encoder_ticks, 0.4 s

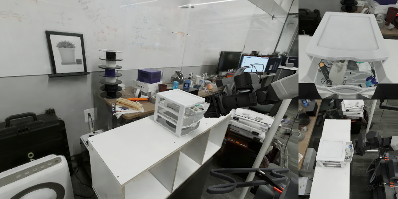R joints -17 85 40 13 -17 -12, 389 -77 135, 86 3 -50, 5 -100 3, 33. Camera 110 530 430, 71 -60 -37, -62 -78 8
1854,3017,2505,2201,1859,1915,33

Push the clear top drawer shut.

1877,3090,2582,2197,1884,1941,35
